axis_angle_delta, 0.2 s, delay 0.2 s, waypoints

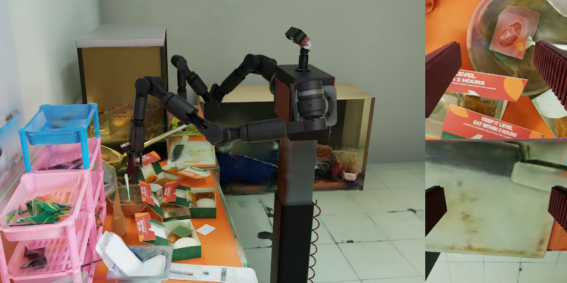R 442 -434 128, -1 0 -100, 1 -100 0, 86. L 665 260 168, 17 3 -99, 30 -96 2, 66. Camera 508 1778 859, -10 -93 -34, -99 10 0

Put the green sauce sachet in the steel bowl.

right position: 0.0 0.0 0.0; rotation: 0.52 -0.54 -0.66 0.1
left position: -2.1 2.5 3.9; rotation: -0.22 0.17 0.96 8.8; gripper: 6.6
